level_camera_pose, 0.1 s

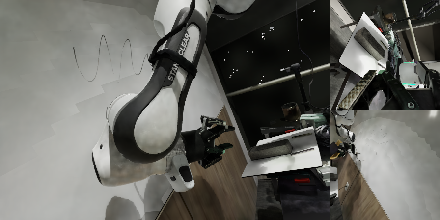R 91 225 428, 81 38 45, 44 -90 -5, 49. Camera 428, -9 18 98, 90 43 0
R523556357581538545544410495049

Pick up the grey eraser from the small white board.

R518560355580529553529405509050
